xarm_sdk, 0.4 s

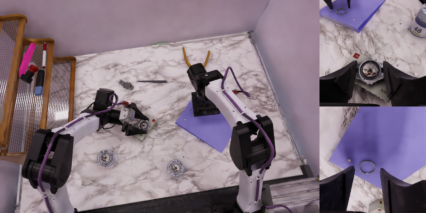R 410 -192 45, 4 -21 -98, -100 0 -4, 48. L 349 33 55, -17 -96 -21, -98 17 2, 50. Camera 74 -24 891, 39 -1 -92, -6 -100 -1
right.set_servo_cartesian([410.4, -191.7, 44.6, -177.6, -12.4, -90.3])
right.set_gripper_position(483)
left.set_servo_cartesian([348.7, 32.6, 54.9, 175.4, -78.0, -95.6])
left.set_gripper_position(493)

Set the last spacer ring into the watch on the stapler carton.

right.set_servo_cartesian([410.8, -189.0, 35.6, -177.4, -12.2, -90.5])
right.set_gripper_position(481)
left.set_servo_cartesian([349.3, 32.4, 52.3, 175.6, -78.0, -95.7])
left.set_gripper_position(78)
